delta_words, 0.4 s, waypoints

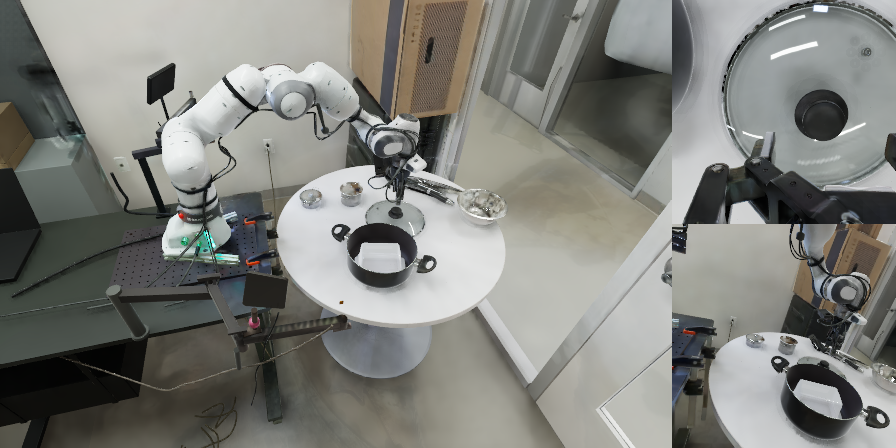R 239 905 1153, -2 100 -2, 2 2 100, 82. Camera 1022, 0 67 74, 100 0 0

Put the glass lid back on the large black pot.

R right 7 down 76 away 2 tipaway 1 tipright 1 open 1
